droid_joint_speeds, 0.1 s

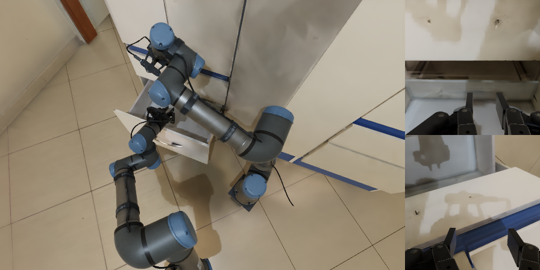R joints -77 -100 -56 -90 71 -91, 664 -376 608, 45 -24 -86, 89 21 41, 60. L joints -115 -120 -87 -6 50 22, 586 -296 386, 32 -85 -42, -94 -35 0, 28. Camera 81 4 1301, 27 -30 -91, -74 -67 0

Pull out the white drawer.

[0.00, 0.00, 0.00, 0.00, 0.00, 0.00, 0.32, 0.30, 0.46, -0.87, 0.24, -0.25, 0.24, 0.68]
